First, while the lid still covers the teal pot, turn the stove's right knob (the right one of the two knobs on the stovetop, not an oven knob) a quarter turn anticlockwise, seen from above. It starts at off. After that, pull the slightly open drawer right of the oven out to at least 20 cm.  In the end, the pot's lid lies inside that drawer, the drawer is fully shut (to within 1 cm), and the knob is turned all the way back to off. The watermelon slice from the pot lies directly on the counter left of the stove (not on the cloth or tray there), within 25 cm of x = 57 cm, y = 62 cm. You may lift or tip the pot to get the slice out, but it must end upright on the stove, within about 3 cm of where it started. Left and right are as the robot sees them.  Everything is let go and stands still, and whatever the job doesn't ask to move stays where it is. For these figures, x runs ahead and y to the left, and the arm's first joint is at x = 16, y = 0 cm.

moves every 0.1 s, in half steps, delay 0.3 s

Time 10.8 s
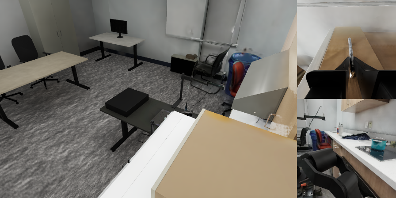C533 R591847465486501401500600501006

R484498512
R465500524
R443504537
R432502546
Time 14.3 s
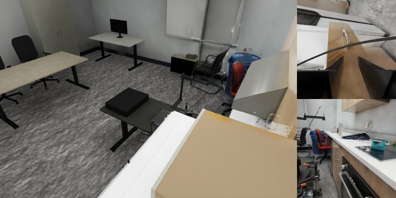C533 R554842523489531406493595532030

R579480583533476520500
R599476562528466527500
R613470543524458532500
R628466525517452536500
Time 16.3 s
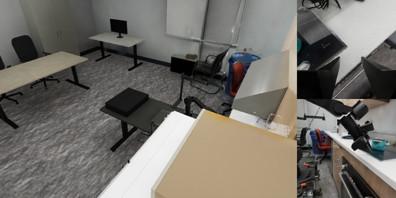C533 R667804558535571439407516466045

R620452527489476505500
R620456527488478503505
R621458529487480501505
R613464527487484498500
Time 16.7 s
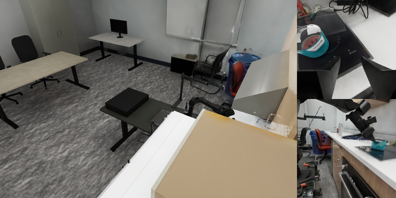C533 R692795563543569441415507447045

R607468526489486497500
R577478518492490498500
R552484513494492499500
R524492504
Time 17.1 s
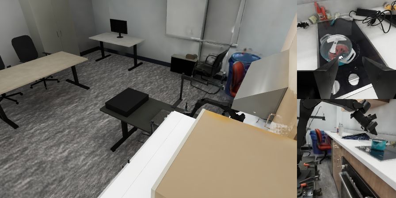C533 R716787568550564442423502436050

R508498502
hold
hold
hold
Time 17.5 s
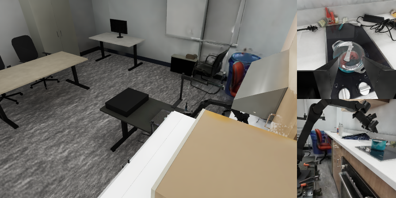C533 R725785570554561442426500432050

hold
R511510491
R519522481
R526526477498500501495
R526528477498500501495
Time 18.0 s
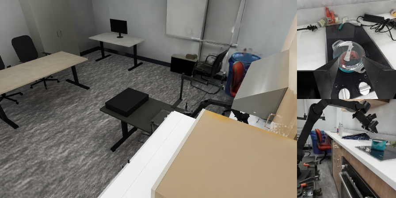C533 R725786570554562442426500432050

R522524482500500500495
R516518483
R513516487500498500495
R513514487
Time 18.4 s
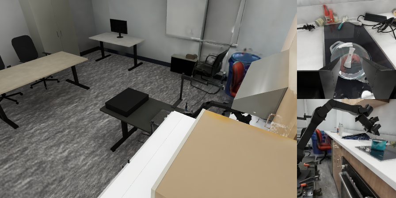C533 R730791566553562442426500433044

R507508493500500500460
R503502498500500500460
R500500500500500500475
R501500502500500500491
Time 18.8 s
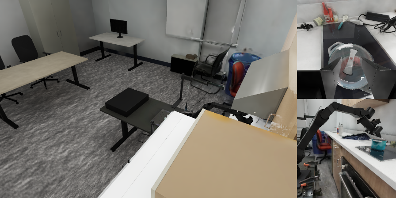C533 R732794563553562442427500432033

R501502502500500500491
R500500500499500498491
hold
hold
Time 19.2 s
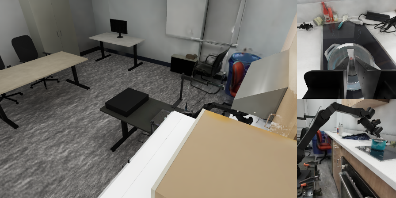C533 R732794563553562442427500432009

hold
hold
R500486500
R498472501499500498491
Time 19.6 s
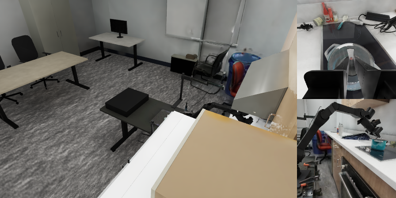C533 R732794563554561442426500432009

R483466492496502498491
R471472483
R442476467499508503491
R421478455500512504491
R404482446501514506491
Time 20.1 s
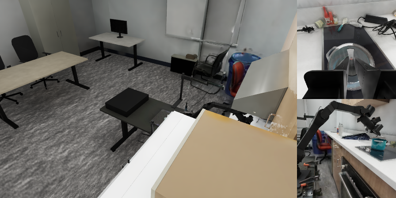C533 R731790563554560441426499433009

R399488442501512509491
R392496439502514511491
R387500438502516511491
R385504439500516512491
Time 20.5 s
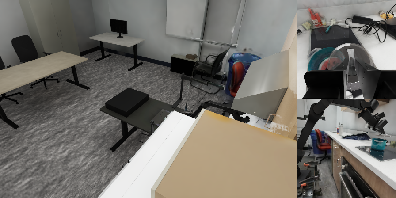C533 R714785553547562437421497439009

R385508439500516512491
R385510439501516513491
R385510439502516511491
R384514440500518512491
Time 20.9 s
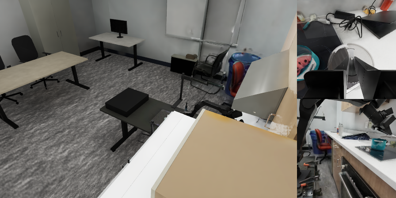C533 R692785540535566433415491448009

R384514440500518512491
R385516442500516512491
R383516443500516512491
R381518444501516513491
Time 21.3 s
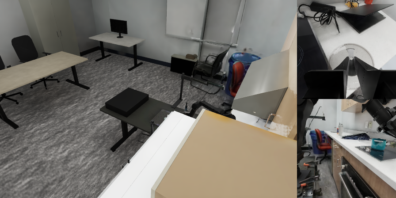C533 R668788528521569430411485458009

R386518443501516513491
R383522443499516514491
R384524444499516514491
R386526443499516514491
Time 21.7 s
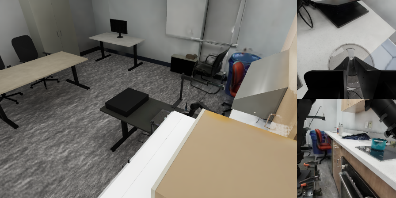C533 R645791516507570429408477468009

R386530443501514513491
R398532448501512513491
R411532454501512513491
R438526468501508509491
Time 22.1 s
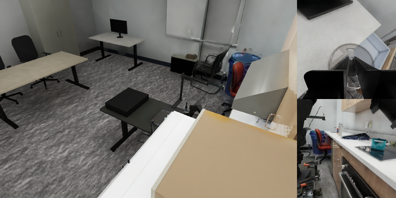C533 R622796505493571429408468478009

R459518478500504507491
R482506490
R495500496
hold
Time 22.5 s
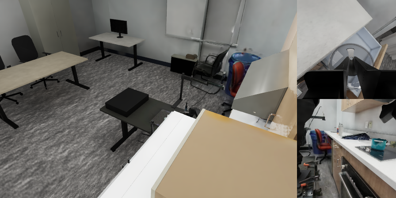C533 R605803497483570431409461483009

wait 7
R487512489501502502491
R472524482502504503491
R450540472502508508491
R441550466502508511491
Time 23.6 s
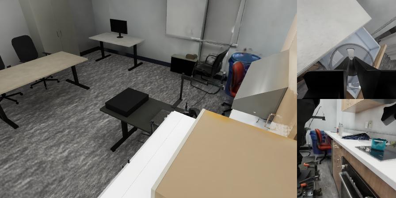C533 R604803496482570431410460483009

R438558463501510509491
R440564464501510506491
R442568467500512504491
R448570469499514503491
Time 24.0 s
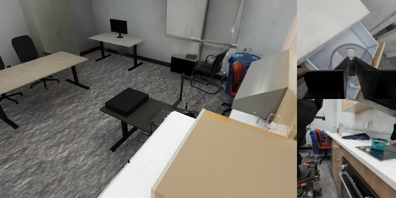C533 R594812490475570433411456487009

R459570471496516500491
R464570473493518497491
R477564474492516495491
R484558477493514493491
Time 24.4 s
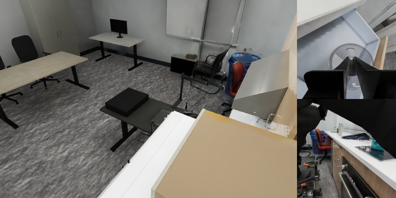C533 R583826484467569436412453495009

R490548480492514491491
R496542482490514492491
R501540483491512489491
R501534483490512487491
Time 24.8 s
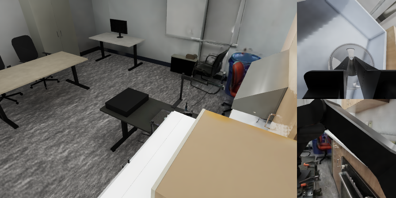C533 R579839480463567436410457507009

R504528483489512486491
R506524482486512485491
R507522481484514482491
R508518479483516480491
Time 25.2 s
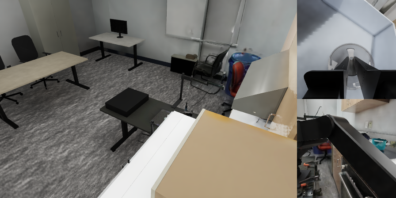C533 R579847476462566435408464518009

R506514480486514481491
R504510483487512482491
R504504491492506491521
R502500496498502497521
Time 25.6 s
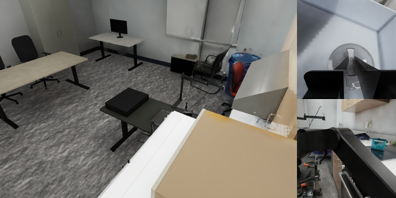C533 R581851473462564433408478531009

R500500500500500500519
hold
hold
hold
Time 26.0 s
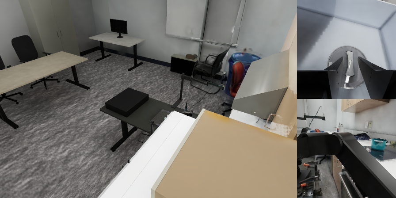C533 R581852471463563432408485536030

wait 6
R497498507508494509500
R497494514515488517500
R492476526524478528500
R488462538531472535500
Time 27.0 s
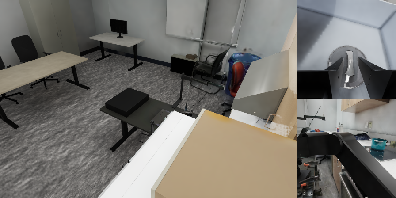C533 R581852471463563432408484535030

R493436542529470532494
R503418543524472523494
R531422554521470520490
R555430563525466522494
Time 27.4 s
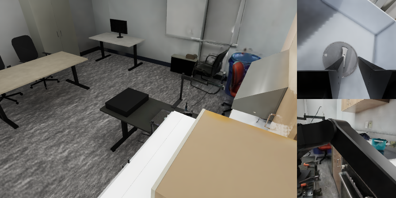C533 R580846477462567436409462515028

R569458570522466521490
R574474574519468519500
R559490574512478512494
R548494571509486506500
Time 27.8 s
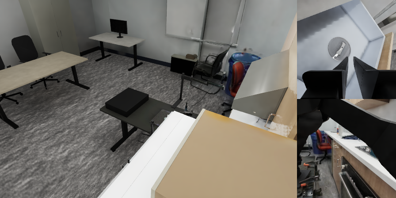C533 R586830488466572439415449488012

R537502583502494496500
R529510597498498489500
R512520603493504481500
R494530602492510475500
